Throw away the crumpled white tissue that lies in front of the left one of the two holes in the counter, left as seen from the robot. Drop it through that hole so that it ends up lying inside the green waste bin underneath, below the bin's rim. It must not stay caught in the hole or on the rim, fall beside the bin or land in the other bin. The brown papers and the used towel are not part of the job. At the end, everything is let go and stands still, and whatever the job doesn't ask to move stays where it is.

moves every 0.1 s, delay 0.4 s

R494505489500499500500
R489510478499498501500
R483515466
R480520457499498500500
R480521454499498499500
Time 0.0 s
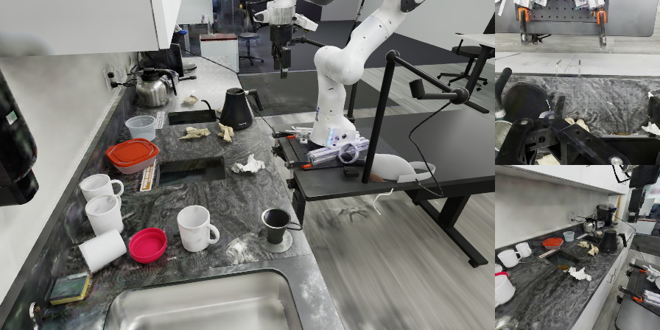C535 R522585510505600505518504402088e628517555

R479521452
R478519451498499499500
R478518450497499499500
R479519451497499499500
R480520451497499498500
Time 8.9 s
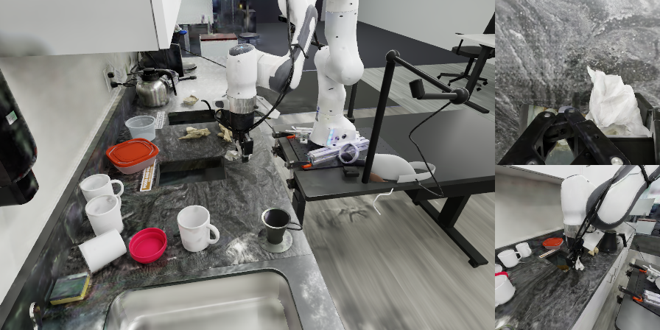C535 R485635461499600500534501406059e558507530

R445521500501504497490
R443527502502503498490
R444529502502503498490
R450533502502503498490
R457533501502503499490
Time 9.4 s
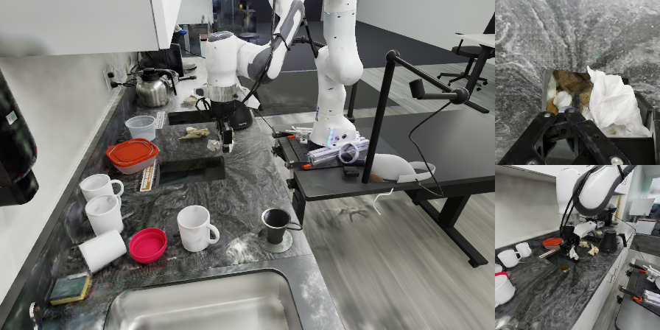C535 R470631464499600498527499404059e553509531

R464531501502503499490
R469528501503503500490
R474524500502503500490
R477522500502503500490
R480522499502502501490
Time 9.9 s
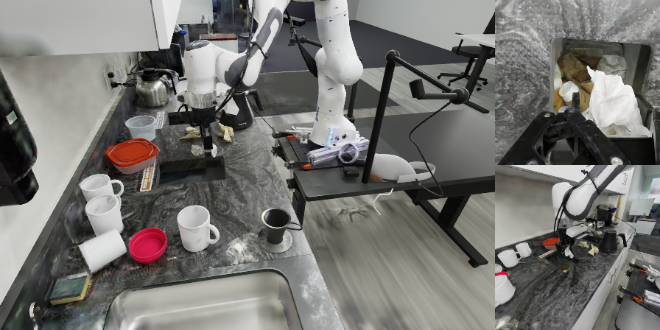C535 R457638465500600498523498403059e542515529

R482522499503502501490
R482522499503502501490
R482523499502503501490
R481523499502503501490
R483521499502503502490
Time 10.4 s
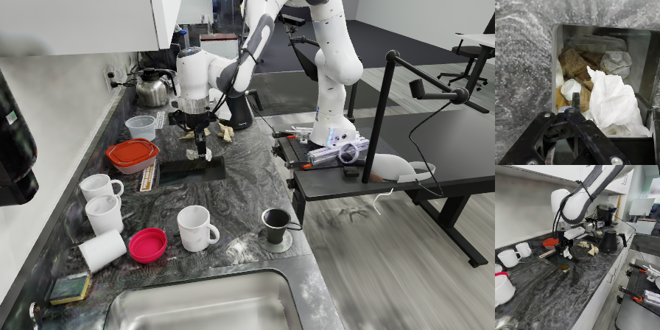C535 R453642466501600498522498403059e537518528

R484519498502502502490
R485516498502502502490
R486515498502502502490
R486514498502502502490
R487514498502502502490
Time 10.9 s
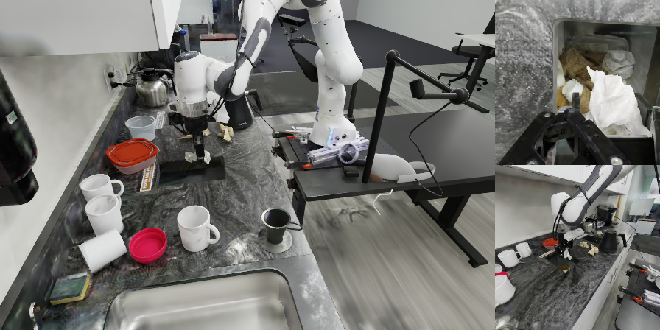C535 R452645466502600498521498402059e535520528

R489514498
R492512498
R496508498
R498503499
hold
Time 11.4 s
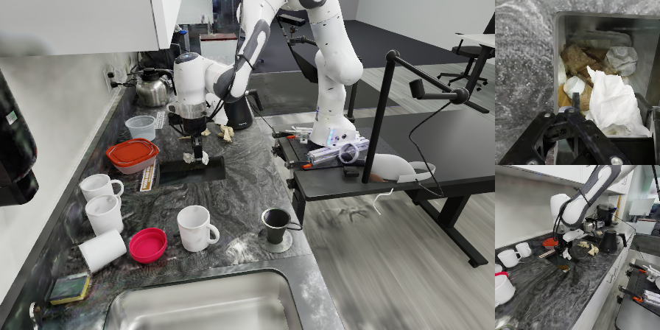C535 R450646466500600499520499402059e533521527

R502496501
R503496501
R504496502
R504497502
R503497502
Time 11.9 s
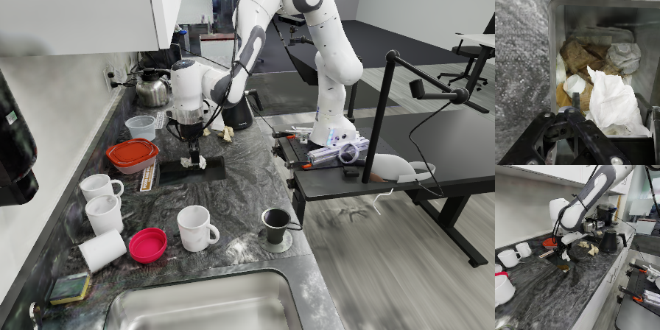C535 R448649465500600499520499402059e530524527

R503497503
R503497503
R503497503
R504498503
R504500503
R503500503
R502501502
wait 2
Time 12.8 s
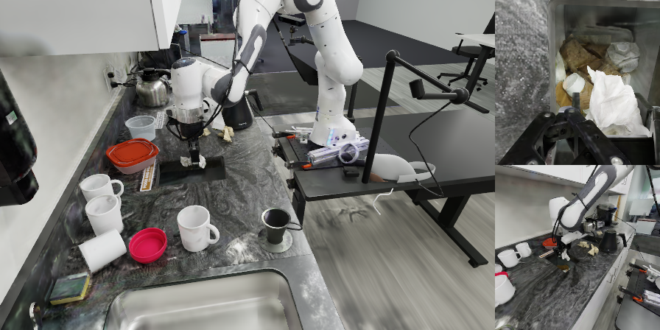C535 R448648465499600499520500402059e531523527

hold
hold
R499499499500500499529
R499498499500500499529
R499495499500500499529
R499493499500500500523
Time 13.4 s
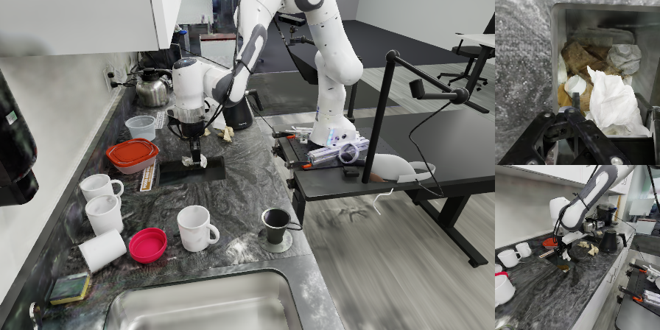C535 R449648466500600500520500402059e531523527

R504481500500500500511
R509471500
R524462503
R539456505
R542465505
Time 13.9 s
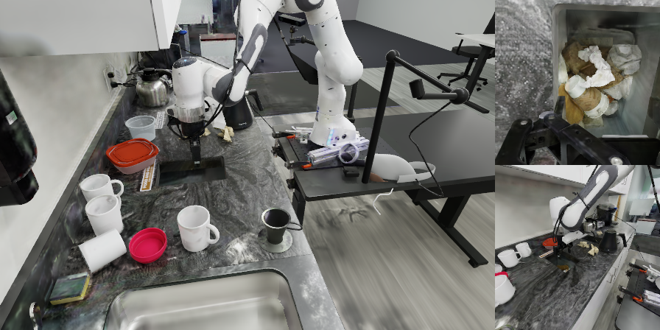C535 R449647466499600500520500402088e533521527

R538475505
R529486504
R521494502498500498500
R516497500497500497500
R513498498497500497500
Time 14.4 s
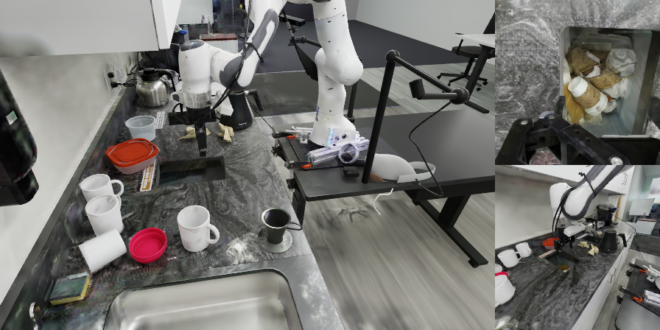C535 R457634468498600502520502402088e542515529

R512496497497500498500
R511495497497500498500
R509495496497499498500
R507496496497499498500
R506497495497499498500
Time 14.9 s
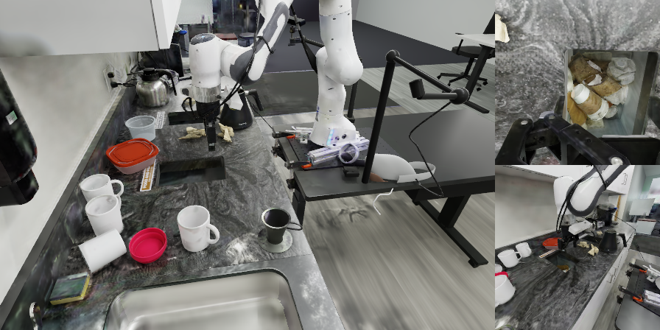C535 R462632470499600503519503402088e548511531

R505498495497499498500
R505498495497499498500
R503498497497499499500
hold
hold
